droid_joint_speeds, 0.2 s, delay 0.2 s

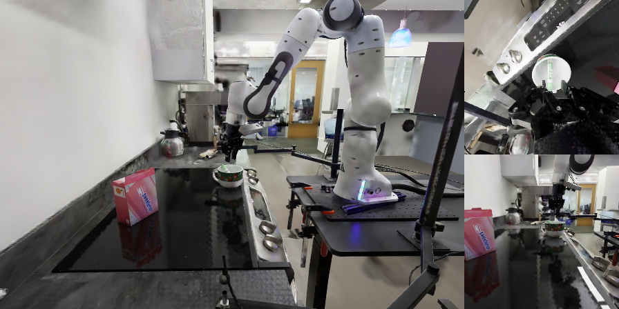R joints -16 7 -4 -141 -8 158 26, 485 -181 140, 12 -11 -99, 63 78 -1, 45. Camera 490 814 433, -1 -96 -27, -100 1 0

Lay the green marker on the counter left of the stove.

[0.00, 0.16, -0.01, 0.05, -0.01, 0.11, 0.02, 0.56]
